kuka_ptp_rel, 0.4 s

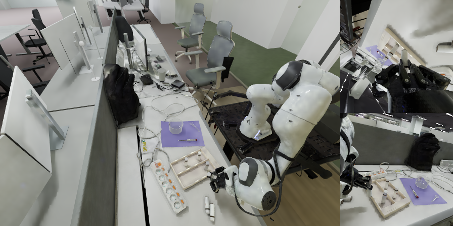R joints 67 33 -23 -119 -30 124 104, 435 242 103, 18 -66 -73, 65 64 -41, 22. Camera 746 550 931, -18 -71 -68, -97 25 -1

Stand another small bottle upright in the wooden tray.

PTP_REL {A1 2.49, A2 2.49, A3 -4.35, A4 0.44, A5 -0.49, A6 -0.97, A7 15.16}
GRIP(0.0)
